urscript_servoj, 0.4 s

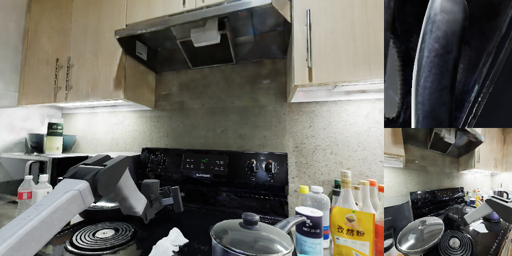R joints -4 154 107 43 -3 75, 710 6 67, 100 -1 -6, -6 -25 -97, 45. Camera -135 -333 317, 97 22 8, 22 -98 3
servoj([-0.0653, 2.6831, 1.8666, 0.7586, -0.0597, 1.3076])
rq_move(98)

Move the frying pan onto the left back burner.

servoj([-0.0537, 2.6861, 1.8577, 0.7581, -0.0526, 1.2925])
rq_move(254)
